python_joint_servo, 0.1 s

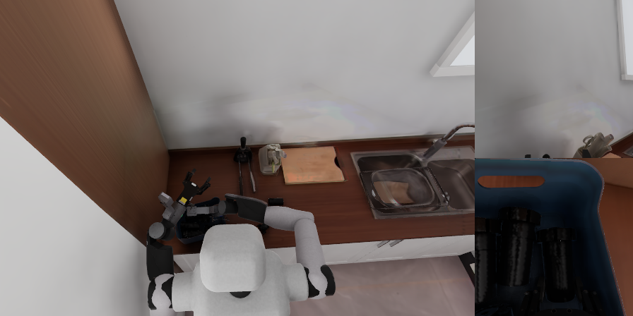R joints 55 12 -85 -82 24 41 21, 404 170 31, 22 55 -80, 97 -1 26, 41. L joints 14 12 -8 -133 -24 19 -32, 428 130 384, 78 -58 21, -60 -80 1, 70. Camera -112 15 1281, 57 -4 -82, -7 -100 0
right.servo_j([0.951, 0.214, -1.483, -1.426, 0.412, 0.710, 0.369])
right.gripper.move(0.041)
left.servo_j([0.239, 0.210, -0.145, -2.324, -0.416, 0.334, -0.557])
left.gripper.move(0.070)

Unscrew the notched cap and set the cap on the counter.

right.servo_j([0.951, 0.215, -1.483, -1.426, 0.411, 0.709, 0.368])
right.gripper.move(0.000)
